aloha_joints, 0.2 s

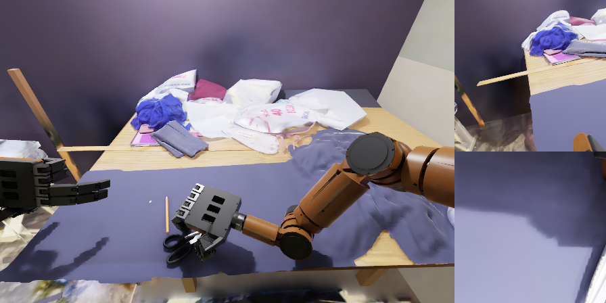R joints -21 93 128 66 -50 -68 -32, 434 102 16, 1 15 -99, -87 -49 -8, 55, tips -95 -74 148, -106 -128 152, -83 -147 150, -37 -90 43, -19 -109 35. L joints -69 -51 -157 88 -136 -114 -49, 545 512 129, 78 1 -63, 32 -86 39, 151, tips -94 46 167, -184 208 114, -160 232 110, -37 91 42, -18 109 35. Torso joints 610. Base. Camera 92 0 600, 80 -1 -60, -1 -100 0
[-1.210, -0.887, -2.747, 1.530, -2.372, -1.997, -0.848, 1.00, -0.094, 0.046, 0.167, -0.184, 0.208, 0.114, -0.160, 0.232, 0.110, -0.037, 0.091, 0.042, -0.018, 0.109, 0.035, -0.361, 1.622, 2.241, 1.146, -0.880, -1.191, -0.551, 0.36, -0.095, -0.074, 0.148, -0.106, -0.128, 0.152, -0.083, -0.147, 0.150, -0.037, -0.090, 0.043, -0.019, -0.109, 0.035, 0.610, 0.000, 0.000, 0.000]

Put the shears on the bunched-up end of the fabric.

[-1.210, -0.887, -2.747, 1.530, -2.372, -1.997, -0.848, 1.00, -0.094, 0.046, 0.167, -0.183, 0.207, 0.115, -0.160, 0.232, 0.110, -0.037, 0.091, 0.042, -0.018, 0.109, 0.035, -0.367, 1.627, 2.240, 1.133, -0.884, -1.201, -0.555, 0.29, -0.095, -0.075, 0.147, -0.100, -0.120, 0.150, -0.076, -0.138, 0.149, -0.037, -0.090, 0.043, -0.019, -0.109, 0.035, 0.610, 0.000, 0.000, 0.000]
